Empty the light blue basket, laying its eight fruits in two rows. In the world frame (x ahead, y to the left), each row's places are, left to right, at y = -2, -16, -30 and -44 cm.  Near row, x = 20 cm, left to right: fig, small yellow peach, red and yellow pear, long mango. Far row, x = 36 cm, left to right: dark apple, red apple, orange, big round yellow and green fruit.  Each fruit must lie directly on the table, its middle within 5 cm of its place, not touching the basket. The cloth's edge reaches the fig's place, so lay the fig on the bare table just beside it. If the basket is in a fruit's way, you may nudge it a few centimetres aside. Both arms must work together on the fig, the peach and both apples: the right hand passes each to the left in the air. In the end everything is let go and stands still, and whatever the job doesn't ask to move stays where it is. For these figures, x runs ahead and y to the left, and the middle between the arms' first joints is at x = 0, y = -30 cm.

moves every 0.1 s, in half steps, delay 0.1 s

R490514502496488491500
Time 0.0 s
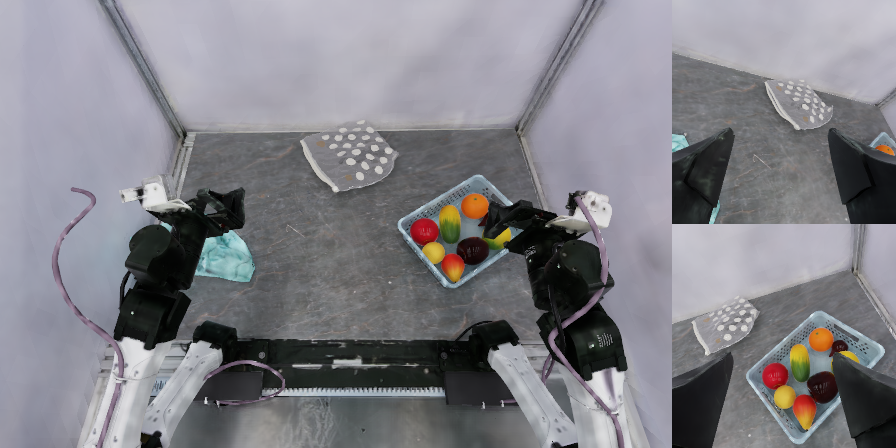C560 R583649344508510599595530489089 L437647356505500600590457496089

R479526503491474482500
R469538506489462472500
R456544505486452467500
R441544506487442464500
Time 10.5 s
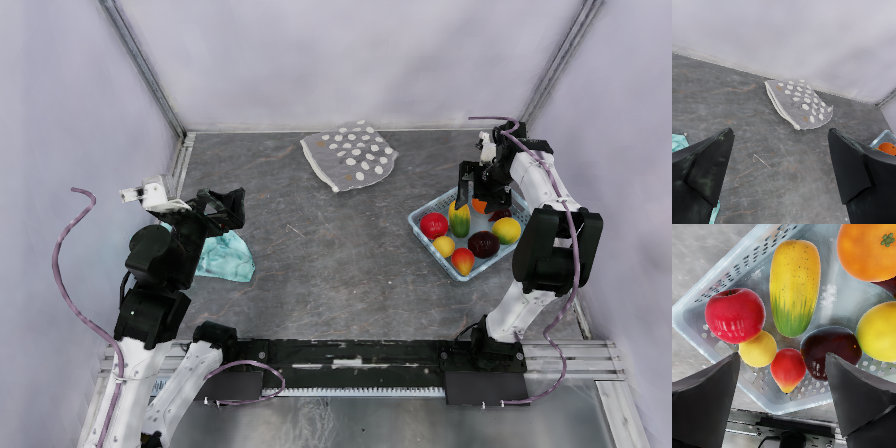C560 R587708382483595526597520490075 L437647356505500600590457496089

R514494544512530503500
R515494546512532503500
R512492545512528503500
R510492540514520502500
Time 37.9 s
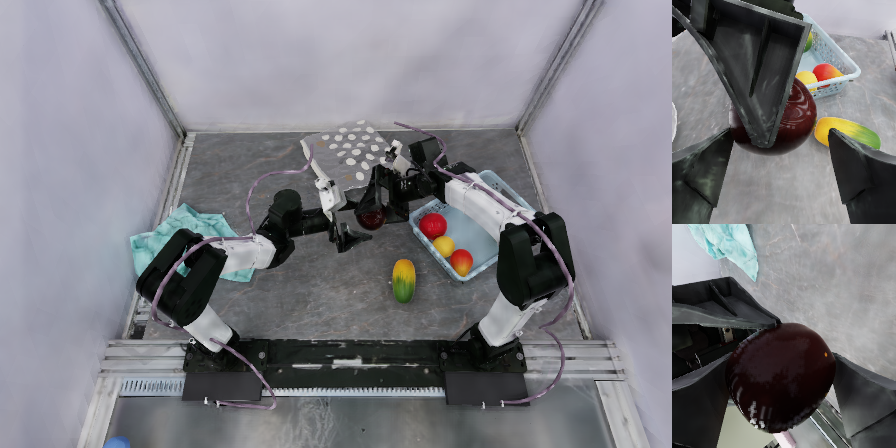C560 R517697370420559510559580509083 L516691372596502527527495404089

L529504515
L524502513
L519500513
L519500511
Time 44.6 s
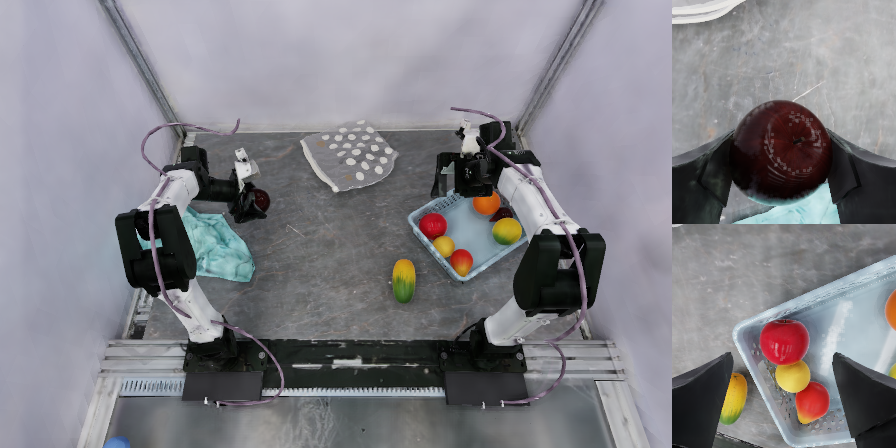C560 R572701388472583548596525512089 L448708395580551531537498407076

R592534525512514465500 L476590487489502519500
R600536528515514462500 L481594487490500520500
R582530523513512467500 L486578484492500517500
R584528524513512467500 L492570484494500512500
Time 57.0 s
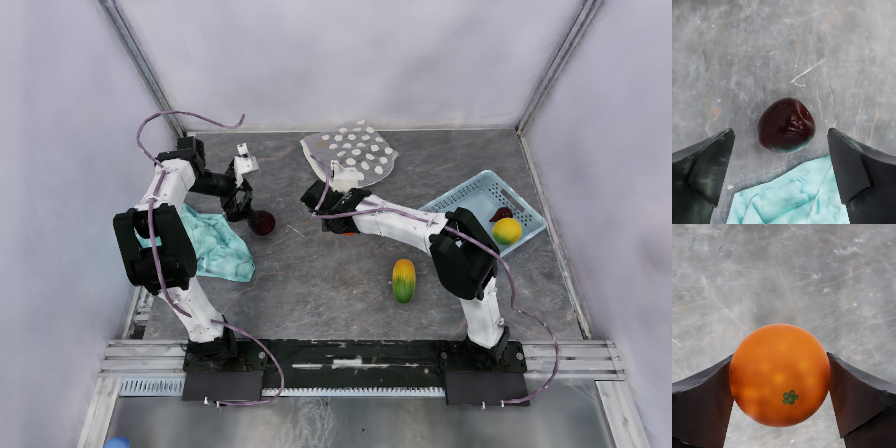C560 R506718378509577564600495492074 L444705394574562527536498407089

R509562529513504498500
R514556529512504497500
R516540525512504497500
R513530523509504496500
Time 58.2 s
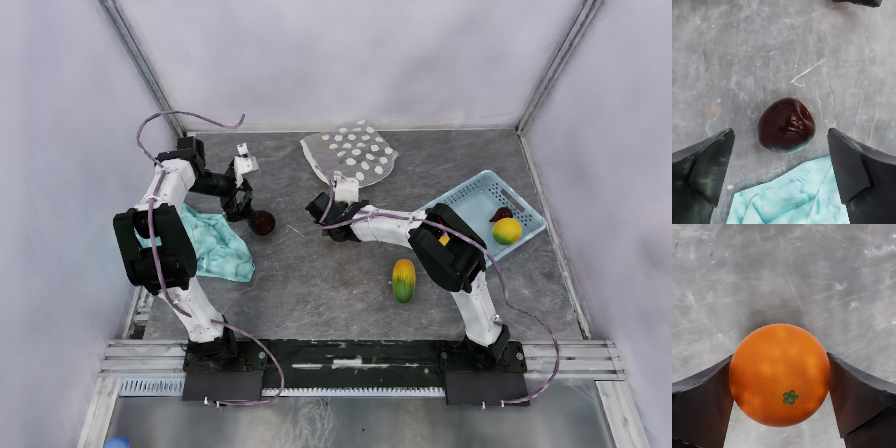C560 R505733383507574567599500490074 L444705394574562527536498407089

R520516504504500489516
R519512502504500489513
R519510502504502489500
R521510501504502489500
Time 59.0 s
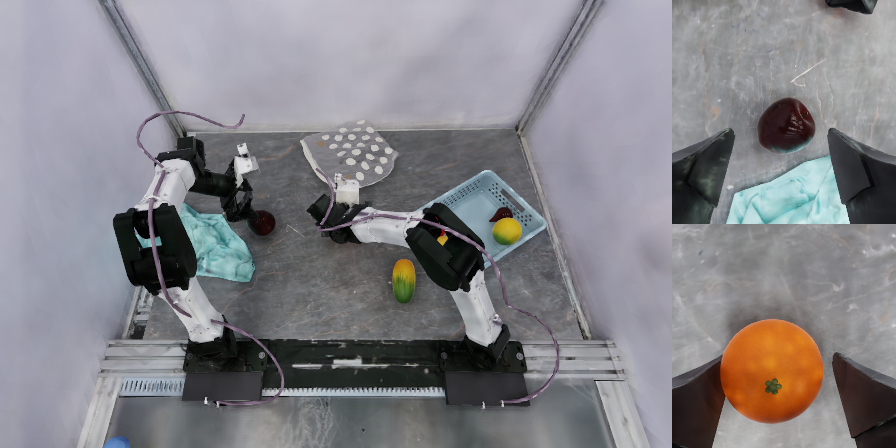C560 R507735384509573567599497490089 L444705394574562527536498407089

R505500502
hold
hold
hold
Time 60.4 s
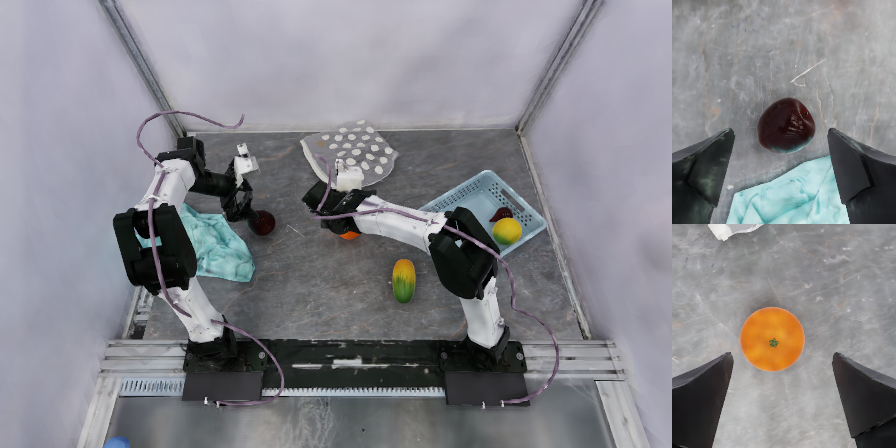C560 R510715380514573566599495485089 L444705394574562527536498407089

R608458491493518508500
R581482488490512507500
R571494486488508508500
R566492489489506510500
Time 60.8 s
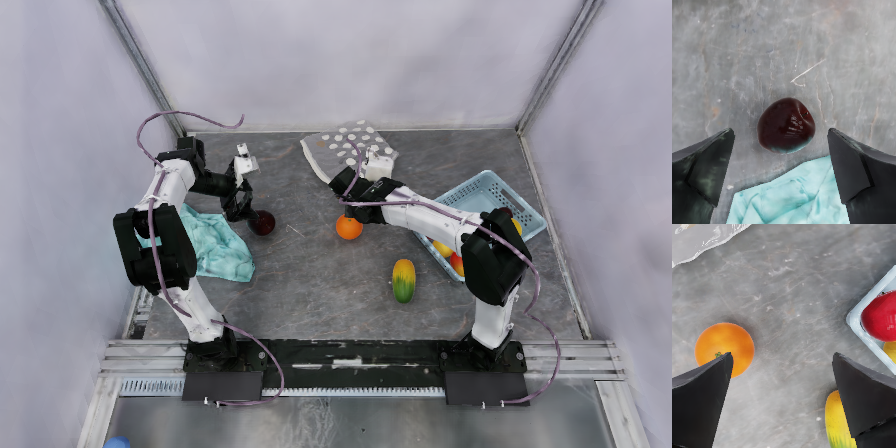C560 R526709381521574564596495474089 L444705394574562527536498407089

R577490490490506511500
R558482497495504513500
R555480500498504514500
R554482501498502514500
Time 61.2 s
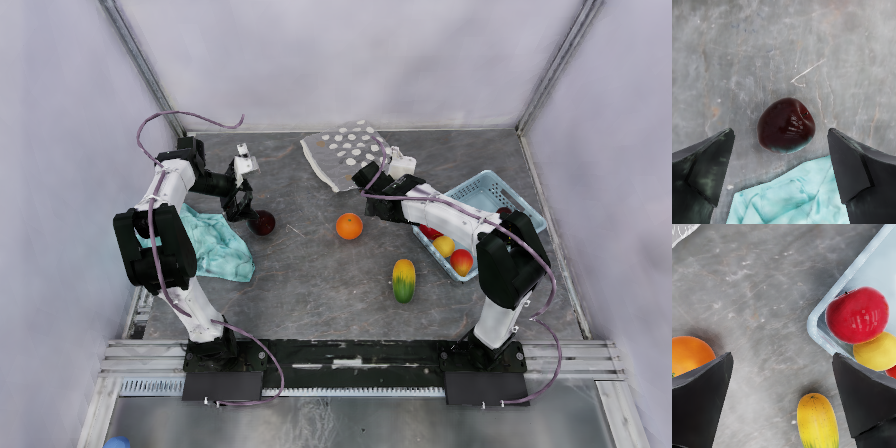C560 R539710381525577559594494468089 L444705394574562527536498407089

R567488501496504515500
R554486501497502512500
R552484502498502514500
R550486503498500514500
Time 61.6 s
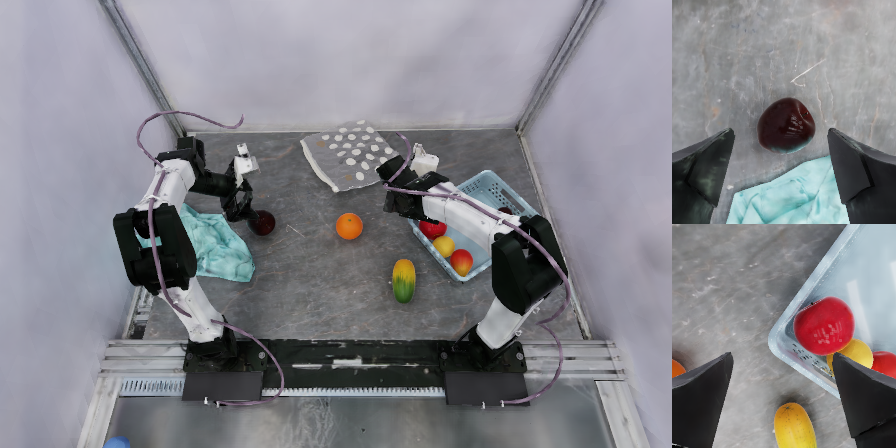C560 R551710382528578556592495462089 L444705394574562527536498407089

R563490503496502515500
R553486504498502514500
R551486505500502513500
R548486504500500513500
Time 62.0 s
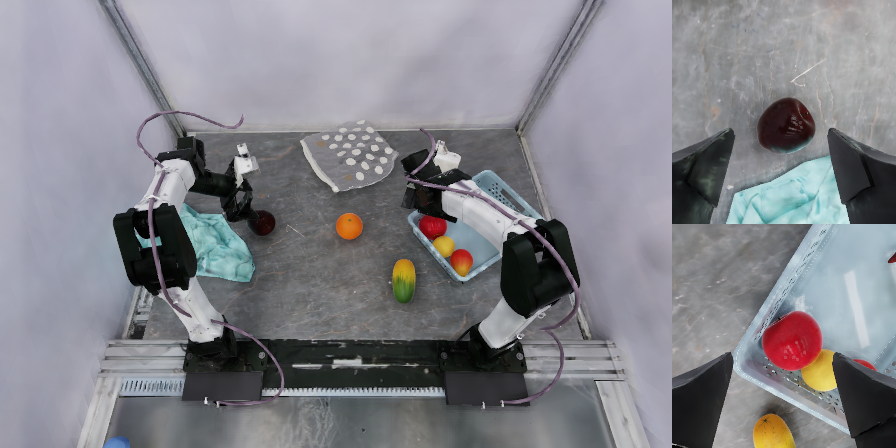C560 R563711383529580552590495456089 L444705394574562527536498407089

R562488504500502513500
R549486506500500513500
R550486507502500514500
R548486508502498514500
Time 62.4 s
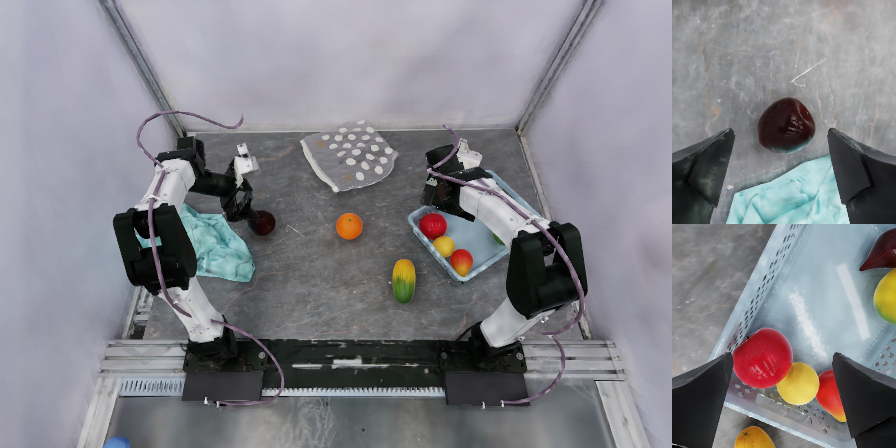C560 R575711384531582548587496451089 L444705394574562527536498407089

R561488511501500515500
R549486510502500513500
R547486511502500513500
R544486514503498512500
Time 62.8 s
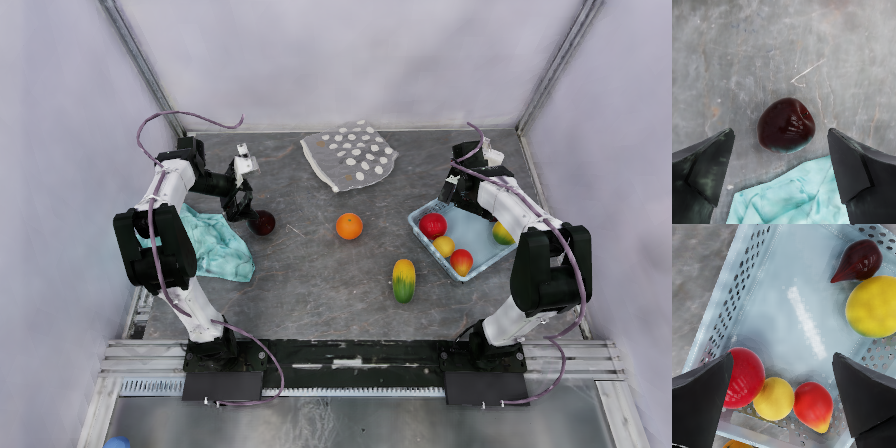C560 R586712384532584544584496446089 L444705394574562527536498407089

R558486519502500514500
R548486522504500514500
R550486525503500512494
R547486529503498512494
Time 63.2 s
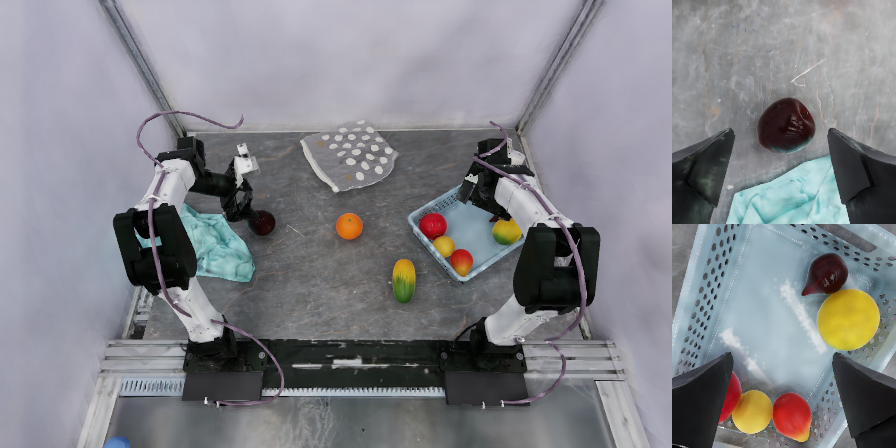C560 R597712384532585541582497442089 L444705394574562527536498407089

R557486531503500512488
R549486528505500511488
R541486525505498511488
R526486523505496511491
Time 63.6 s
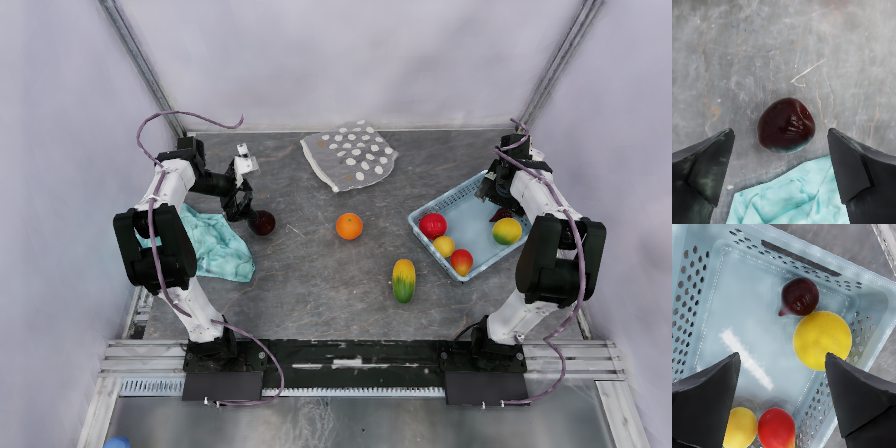C560 R608713386533586538578497438073 L444705394574562527536498407089

R524484526505496511495
R525484524505496511500
R517486521505496511500
R508486516504494509500
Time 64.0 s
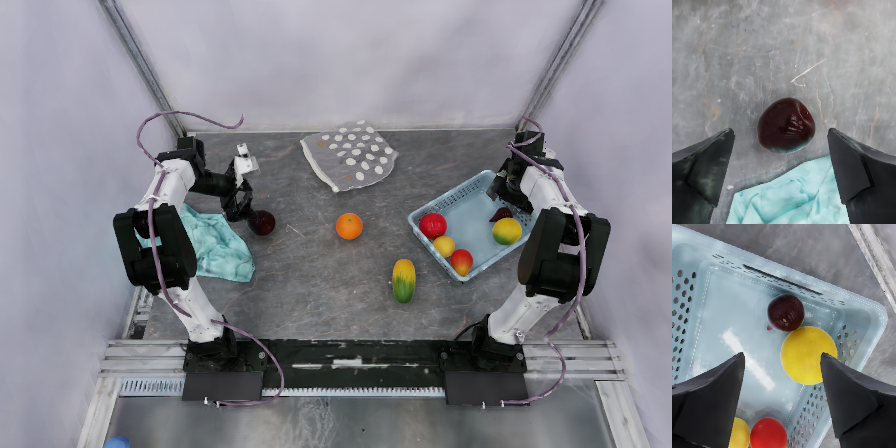C560 R615713387533587537577498436067 L444705394574562527536498407089

R503486516504494509500
R501486515504494509500
R503486516504496509500
R504486514504496509500
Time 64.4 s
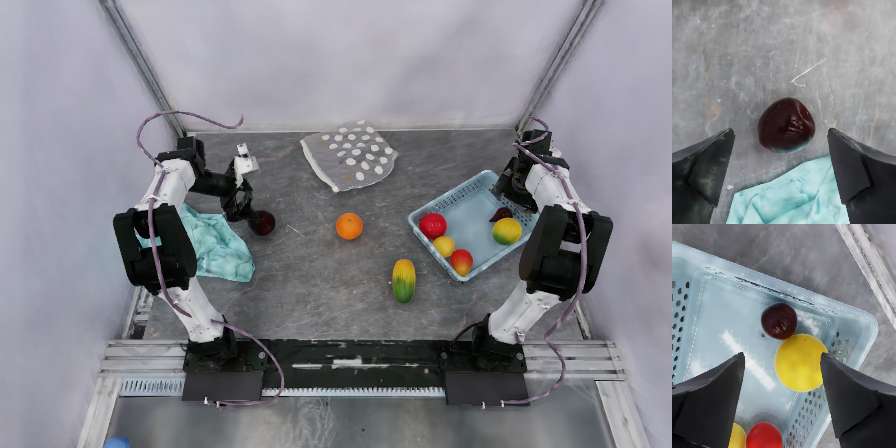C560 R618713388533587537577498436067 L444705394574562527536498407089

R500486513504496509500
R493486512504494509500
R486486513504494509500
R484486512504494509500
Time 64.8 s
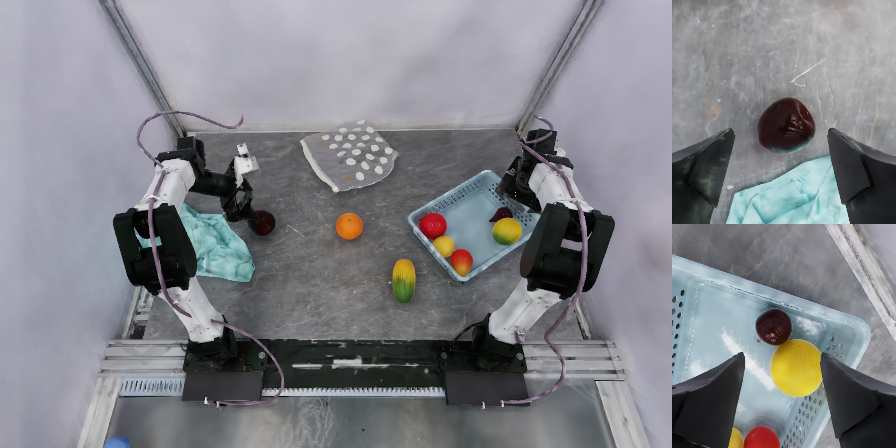C560 R620713388533587536576498435067 L444705394574562527536498407089

R485486511504494509500
R485486510504494509500
R486488509503496507500
R489492505503496505500
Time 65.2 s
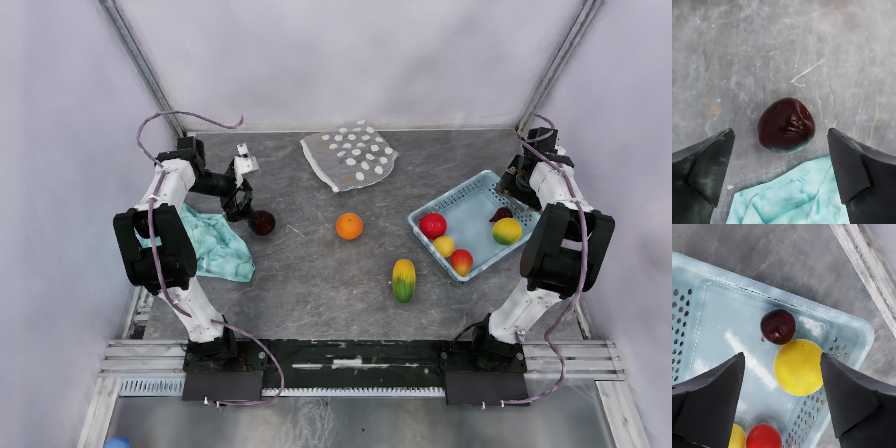C560 R619713389531587537577500436067 L444705394574562527536498407089

R494496501
R496498500
hold
hold
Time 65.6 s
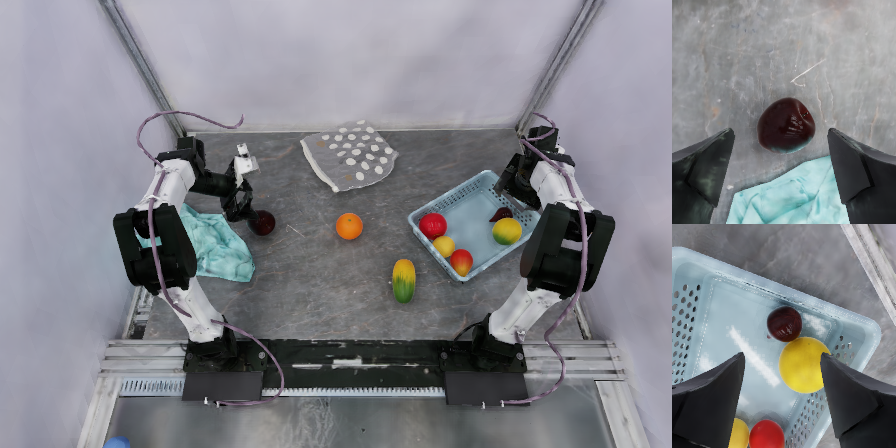C560 R618712390528588538578503437067 L444705394574562527536498407089

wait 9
R499520507497498495500
R497544512496494491500
R502572513491492486500
R504596509489490485500
R504606505487488486500
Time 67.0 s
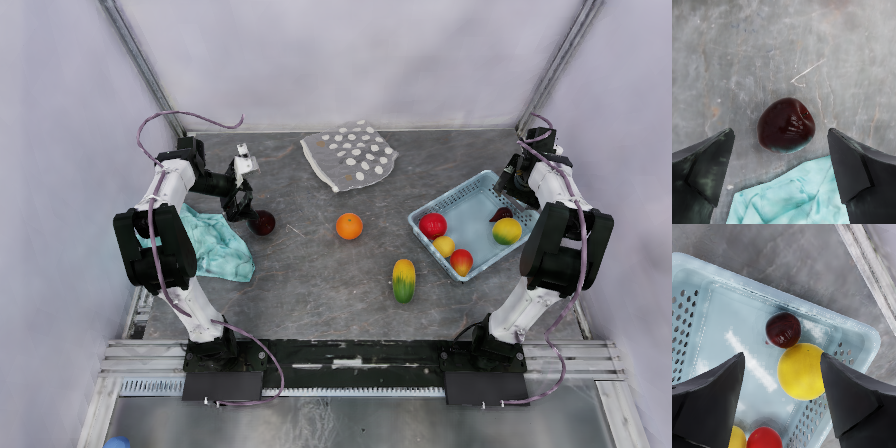C560 R619715391530587539579500439067 L444705394574562527536498407089

R504578505490492489500
R509558509498494490500
R508546512501498493500
R503552507
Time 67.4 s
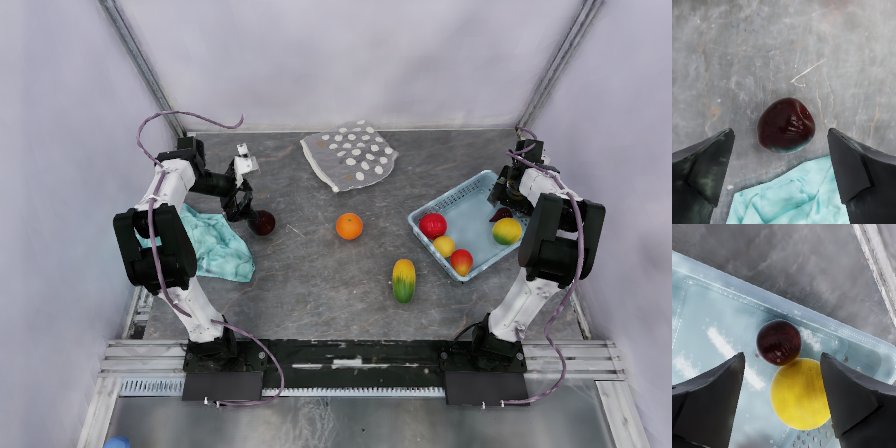C560 R620725391532588536581494442067 L444705394574562527536498407089

R503556501
R502554499
R502548499
R502544499
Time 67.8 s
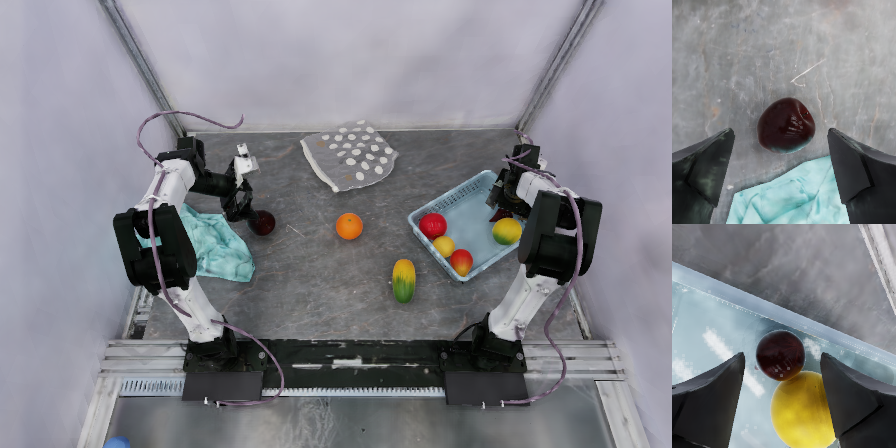C560 R620730392533587536581494442067 L444705394574562527536498407089

R501544497
R502544495
R501540493
R501534493
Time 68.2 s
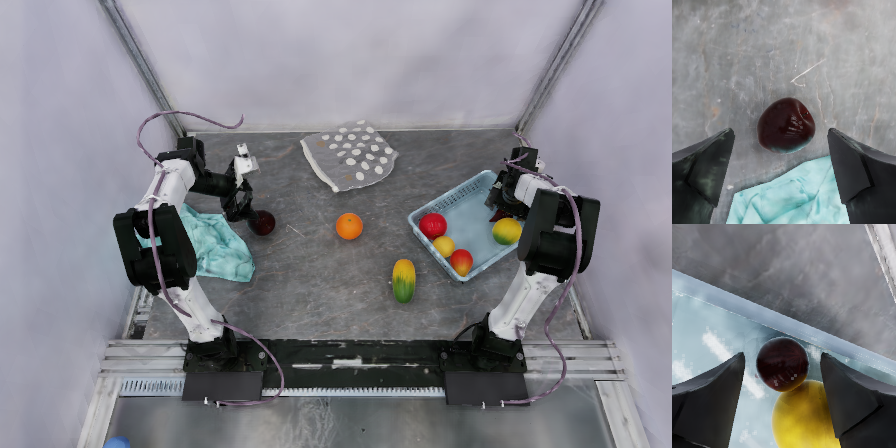C560 R621732392533587537581494442067 L444705394574562527536498407089

R499530494
R499528494
R498528492
R498526490
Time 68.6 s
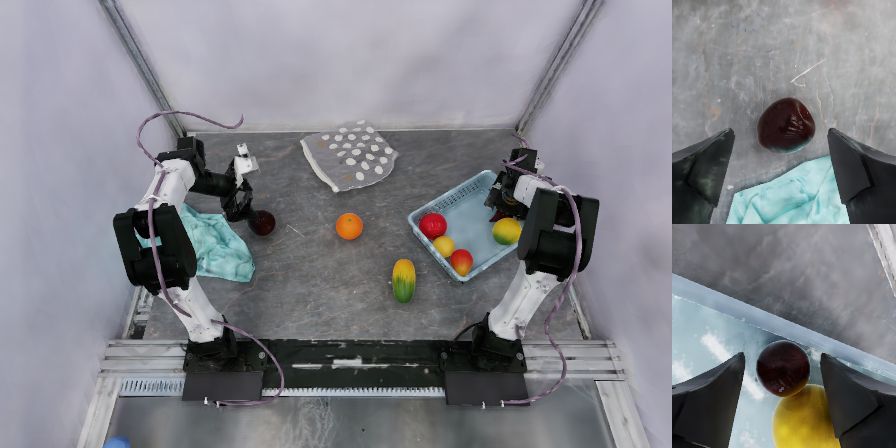C560 R621734392533587537581494442067 L444705394574562527536498407089

R501516493
R501504497
hold
R501496502
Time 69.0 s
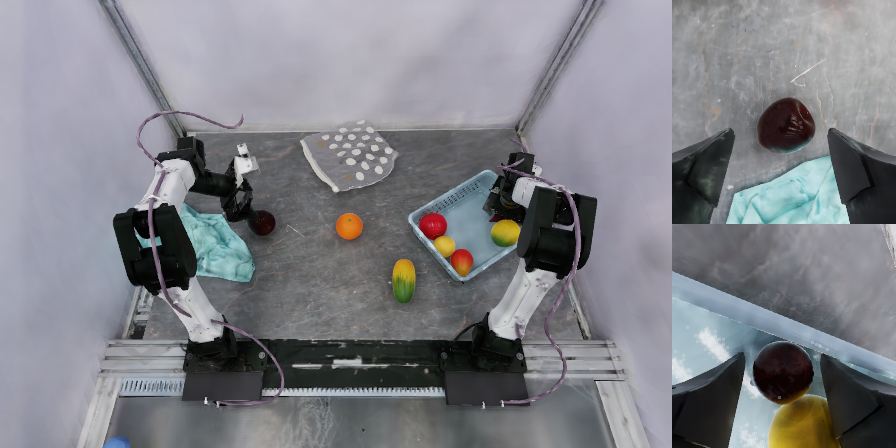C560 R621737391533588535581492442067 L444705394574562527536498407089

R501496502
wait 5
R501498502502500499494
R501498502502500499494
R500498500500500500488
R497498499498498501488
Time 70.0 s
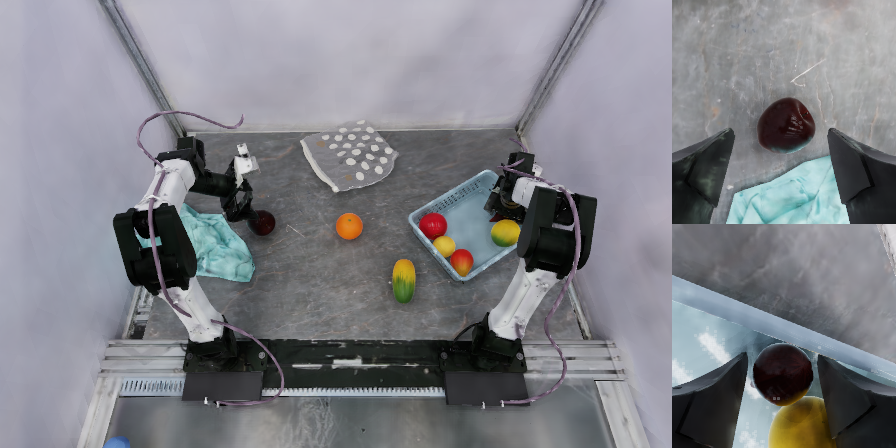C560 R621736391534587536581492442060 L444705394574562527536498407089

R497500499498498501488
R497498499498498501488
R497498499498500501488
R497498499500500500494
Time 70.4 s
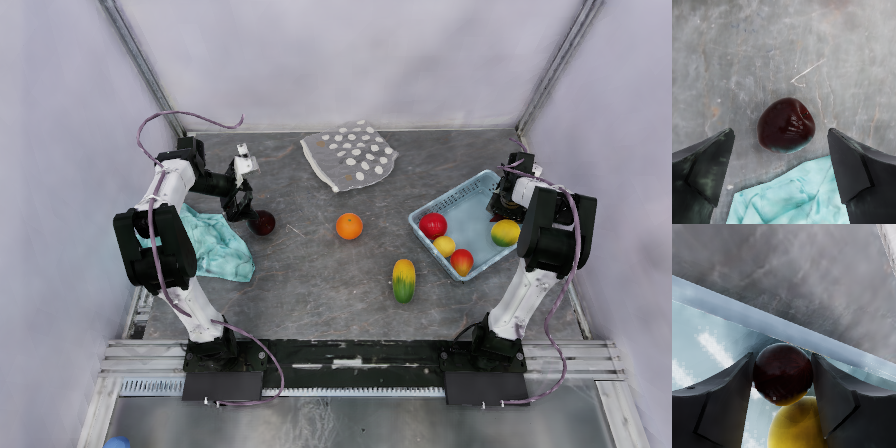C560 R621736391534587536581492442049 L444705394574562527536498407089

R497500499500500500494
R493470499500500500494 L511498495500500496500
R489440496500500500504 L524494491501500493500
R489434496 L526494490501500493500
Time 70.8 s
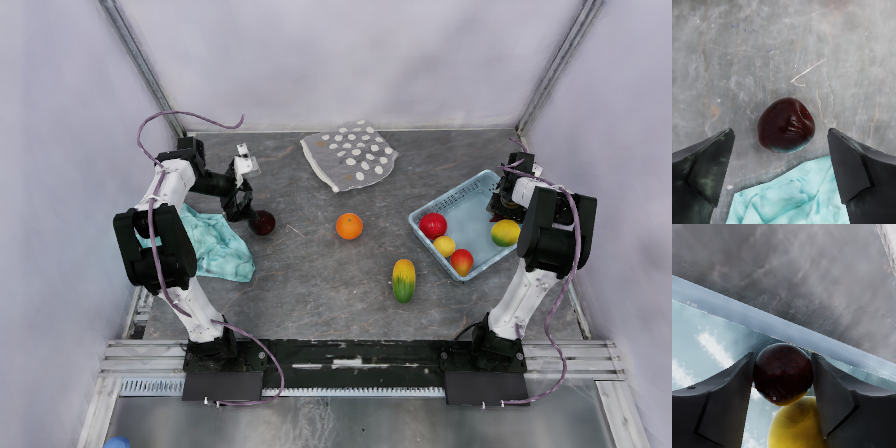C560 R621736391534587535581492442049 L444705393574562527536497407089

R487408502502496504500 L535484490504500489500
R487394506505494506500 L542470496511500486500
R483388501502492510500 L547464496514500482500
R481410498502492513500 L542464500515500484500
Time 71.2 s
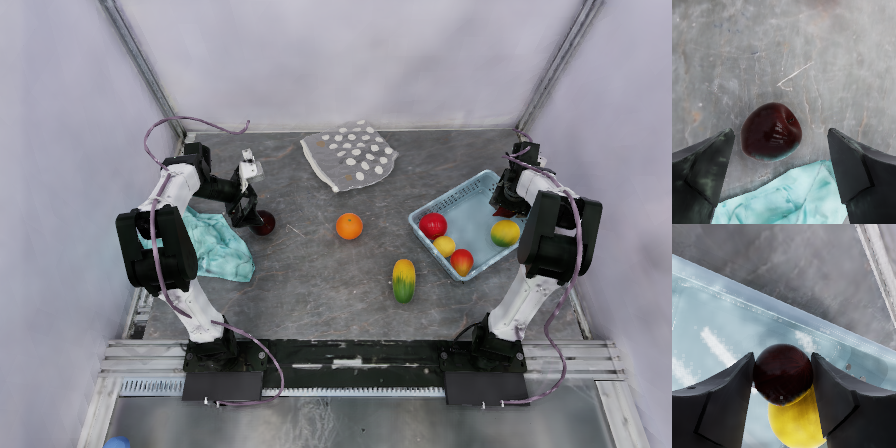C560 R620726391533588535582492443049 L447708390575561525536493407089

R467416491500488518500 L547464500514500482500
R455422484497482526500 L550464498514500482500
R443414483497478530500 L557464493515500480500
R451424486499480527500 L547462497514502482500
